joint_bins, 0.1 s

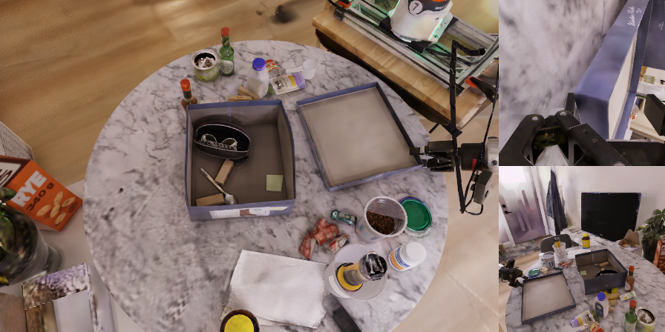R joints 34 55 30 -109 -71 89 -106, 359 289 50, 46 -75 -48, 33 -36 87, 71. Camera 1000 302 857, -31 -34 -89, -74 67 0

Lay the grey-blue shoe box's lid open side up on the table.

128 127 130 128 129 130 130 218
